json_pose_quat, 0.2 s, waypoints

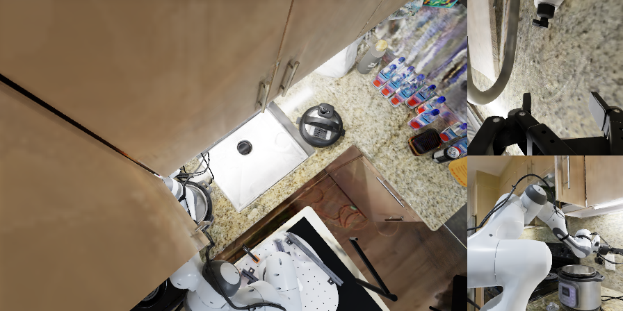R 729 -82 447, 48 -86 -17, 85 50 -15, 60. Camera 300 -9 1690, 17 -14 -98, -64 -77 0
{"arm": {"position": [0.729, -0.082, 0.447], "rotation": [0.527, 0.337, 0.688, -0.369], "gripper": 0.060}}

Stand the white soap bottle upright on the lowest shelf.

{"arm": {"position": [0.732, -0.129, 0.413], "rotation": [0.540, 0.387, 0.678, -0.315], "gripper": 0.059}}
